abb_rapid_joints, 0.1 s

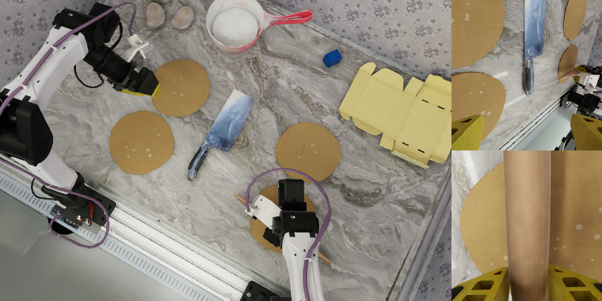R joints 27 80 45 -55 0 -56, 187 -210 44, 0 0 -100, 99 -12 0, 28. L joints 8 101 82 -80 46 12, 311 237 162, 2 -72 -70, 3 -70 72, 70. Camera 104 -94 1062, 18 10 -98, 48 -88 0
T_ROB_R: MoveAbsJ [26.8,79.6,44.9,-54.9,-0.2,-56.2], vmax, fine, tool0;
T_ROB_R: g_MoveTo 27.5;
T_ROB_L: MoveAbsJ [8.3,101.3,82.4,-79.6,45.6,11.9], vmax, fine, tool0;
T_ROB_L: g_MoveTo 70.1;

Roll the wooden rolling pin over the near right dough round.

T_ROB_R: MoveAbsJ [29.4,77.6,41.1,-53.8,-0.2,-58.8], vmax, fine, tool0;
T_ROB_R: g_MoveTo 16.7;
T_ROB_L: g_MoveTo 70.4;
